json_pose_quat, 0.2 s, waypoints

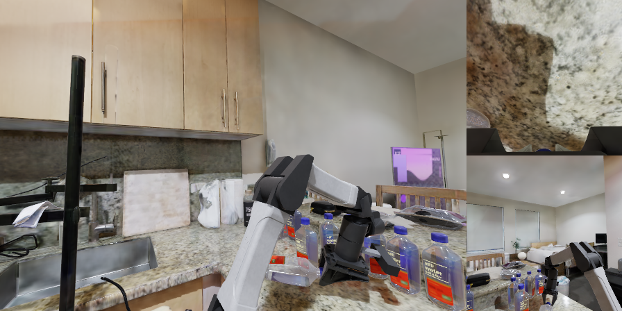R 352 55 51, -4 29 -96, -69 -70 -19, 27. Camera -128 -317 376, 48 87 6, 88 -48 -3
{"arm": {"position": [0.352, 0.055, 0.051], "rotation": [0.131, -0.918, 0.367, 0.073], "gripper": 0.027}}

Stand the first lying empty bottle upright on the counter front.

{"arm": {"position": [0.360, 0.042, 0.091], "rotation": [0.107, -0.930, 0.351, -0.027], "gripper": 0.000}}
